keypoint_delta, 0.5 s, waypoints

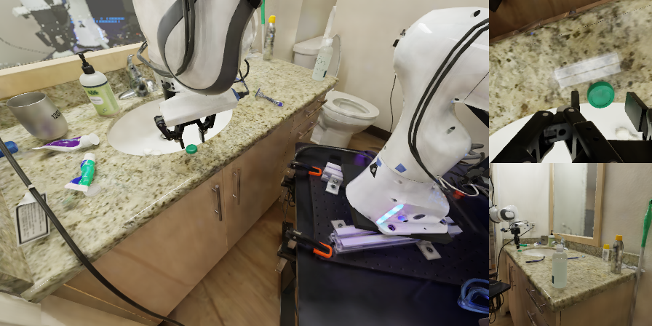R -124 331 399, -3 99 11, -87 3 -49, 50. Camera 369, 3 71 70, 100 -4 0

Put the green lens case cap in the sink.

R497523506489501498498497501
